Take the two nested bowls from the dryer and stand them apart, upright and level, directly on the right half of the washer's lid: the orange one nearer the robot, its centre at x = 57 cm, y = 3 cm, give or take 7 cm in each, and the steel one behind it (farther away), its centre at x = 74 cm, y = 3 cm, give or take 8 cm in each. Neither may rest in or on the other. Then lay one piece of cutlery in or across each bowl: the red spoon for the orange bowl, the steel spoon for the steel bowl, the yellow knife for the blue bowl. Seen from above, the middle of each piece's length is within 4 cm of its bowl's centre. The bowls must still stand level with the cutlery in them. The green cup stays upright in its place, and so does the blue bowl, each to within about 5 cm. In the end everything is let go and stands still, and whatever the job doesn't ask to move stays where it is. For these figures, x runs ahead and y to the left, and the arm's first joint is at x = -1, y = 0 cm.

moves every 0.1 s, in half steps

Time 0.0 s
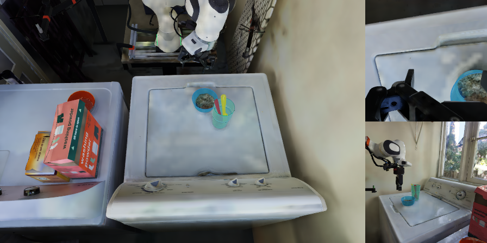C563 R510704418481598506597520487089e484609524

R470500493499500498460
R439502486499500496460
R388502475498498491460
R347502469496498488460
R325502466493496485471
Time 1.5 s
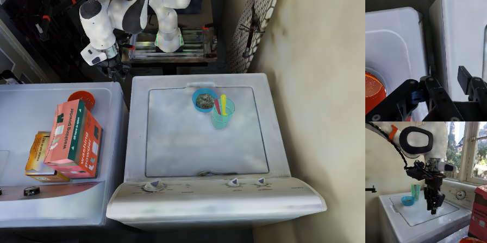C563 R427706404502600499599498489035e470611513

R322502436495496484500
R320502440498494484500
R320502440498494484500
R318500438498494484500
R317500436498494484500
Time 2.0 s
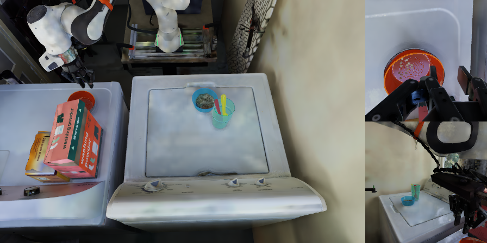C563 R394707397511599496599489490035e458619495

R330500439498494484500
R341502441499494486500
R391502450500494490500
R435500459499494496500
R473496468
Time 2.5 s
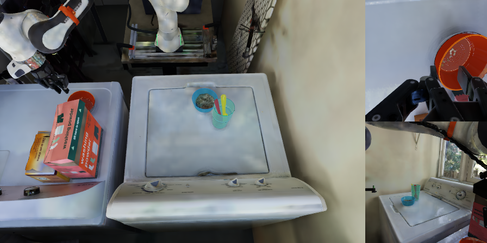C563 R372709391517598496598483491035e443634482

R494488476
R499484486
R500484490
R498488494
R496496495
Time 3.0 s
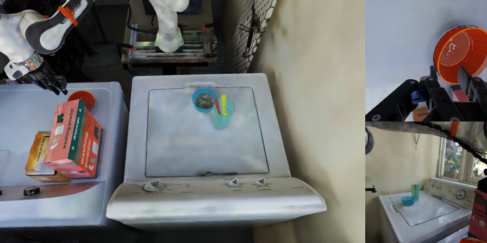C563 R372707389517598495598483493035e442636480

R494502499
R496504501
hold
hold
hold
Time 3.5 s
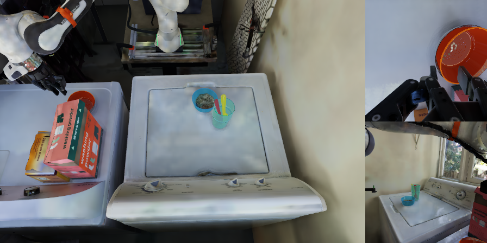C563 R371708389518598495598482493035e441637480

R503496500
R503498500
R503498500
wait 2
R505516504506510498500
R508532507512518496500
R510556507516528495500
R511576504522534496500
R510580503519528498500
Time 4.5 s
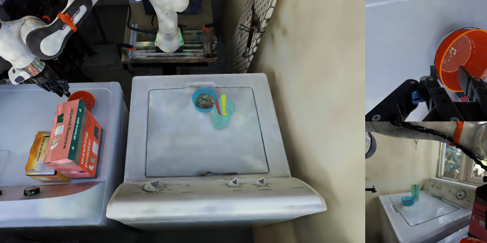C563 R373714390521598500596479481035e440639478

R511578501513520500500
R506552501508512504500
R500530500504508505500
R497514500502506506466
R494508499500506507466
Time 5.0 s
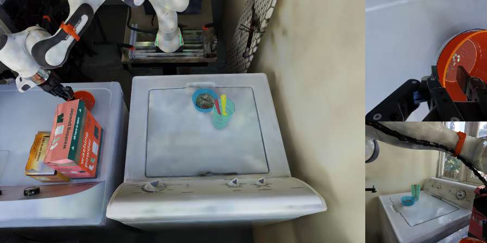C563 R374722390523597503595478476026e439642476

R494506499500506507469
R494506499500506507479
R497506502502504506490
R499504506
R499504506
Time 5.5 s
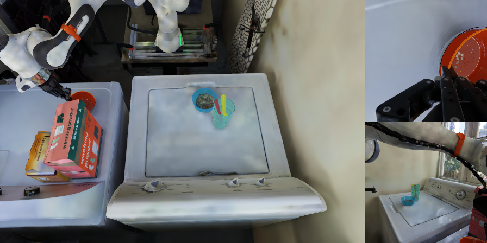C563 R374722389521598502594480474004e440641476

R499504506
R499486506
R499466506
R502436506
R505406504
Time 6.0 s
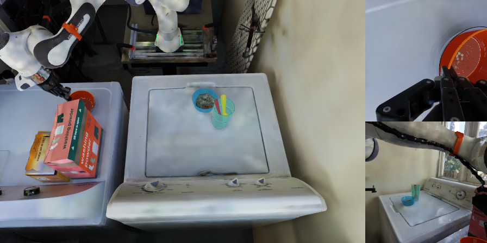C563 R373719389519598502595482473004e441640477

R515390503
R522386503
R518418501
R514448502
R507474502
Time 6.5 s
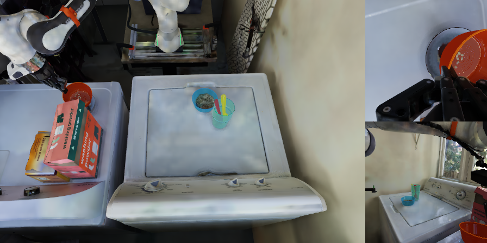C563 R376705390518598501595483473004e443637479

R504486502504498495497
R504488502
R503488500
R498488497
R494488492
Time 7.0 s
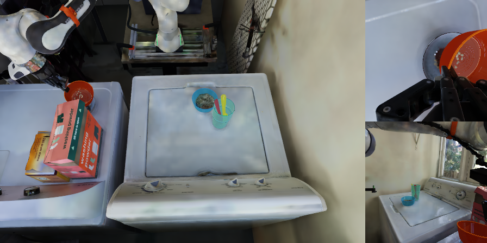C563 R377705391521598504594481473004e442637478

R491490492
R494492489
R498494491
R501496494
R502496496
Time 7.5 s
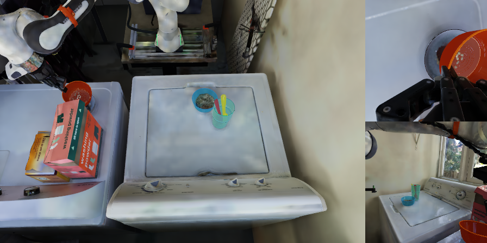C563 R376704390520598503595481473004e441639478

hold
hold
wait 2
R533502500498500497497
R564502498496498495497
R617502498494498492497
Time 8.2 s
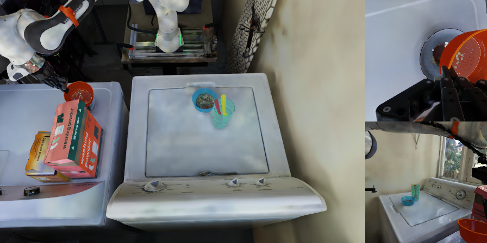C563 R379704389522597503594479474003e442638478

R660498501491498492497
R689500503490498490497
R704504512490498490497
R705514521489498489497
R702526526487500490497
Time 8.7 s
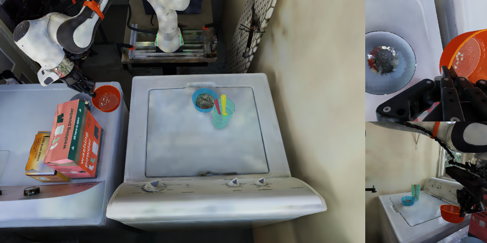C563 R411704383529596500593471479003e454626485

R696538528487500490497
R693546531488500491497
R689550529488500491497
R686552528488500491497
R680554528488500491497
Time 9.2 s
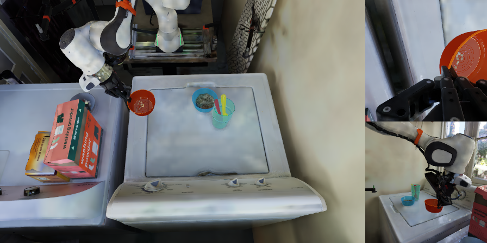C563 R447712382537593496591462483003e465618493

R676554526488502491497
R634568526489502496497
R594582526490504497497
R546578527493504500497
R515568526494504502497
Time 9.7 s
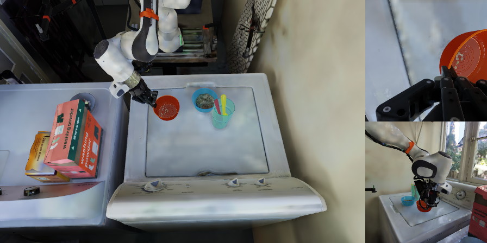C563 R469724383542590493589457483003e469617495

R499544521495502504497
R497528515495500504497
R497516512495498504497
R499512511494498502497
R499512511494498502497
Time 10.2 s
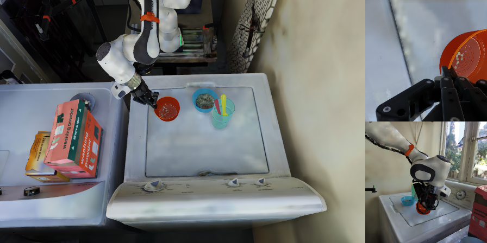C563 R469727384542591492589457483003e469617495

R499512511494498502497
R497510512
R499504511
R499504511498500504528
R499504511500500503528
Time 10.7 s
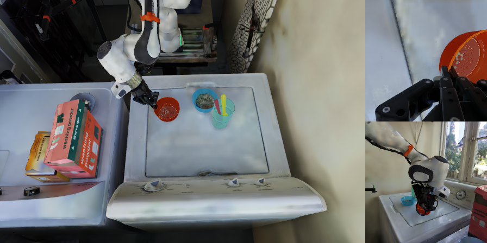C563 R469728384541590490589458484005e470616496

R500504510501500502526
R498498504501500502516
R498492497500500500506
R499490496
R499492496
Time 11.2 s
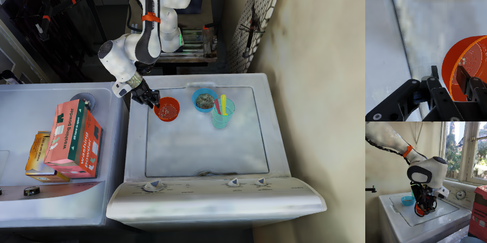C563 R469729386541591490589458484031e470616496

R500496497
hold
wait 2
R488476501
R478450504
R440424511503504500500
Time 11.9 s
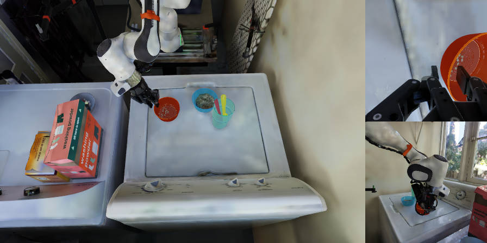C563 R468726385541591489590458485031e470615498

R407408516504508502500
R367426521505514504500
R346454523505518504500
R336480523508522504500
R335494521508522504500
